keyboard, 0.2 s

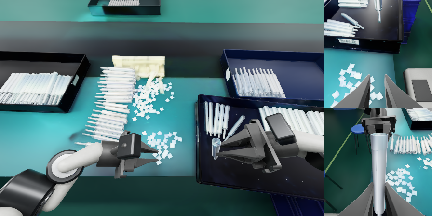R 137 311 77, -95 31 -4, -4 4 100, 14. L -18 367 75, 89 45 5, 3 5 -100, 18. Camera 488, 1 85 52, 100 -1 0

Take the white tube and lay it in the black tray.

R> d51 f5 s1 e1 l12 x14 L> a47 f2 w5 i1 e1 j12
